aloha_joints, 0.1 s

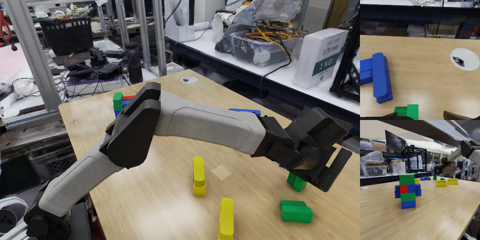R joints -22 141 120 -19 -26 -20, 608 -176 70, 81 15 -56, 19 -98 2, 74. Camera 161 -406 514, 34 76 -55, 90 -43 -5
[-0.377, 2.455, 2.103, -0.329, -0.449, -0.355, 1.00]

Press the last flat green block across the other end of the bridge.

[-0.411, 2.450, 2.065, -0.332, -0.516, -0.416, 1.00]
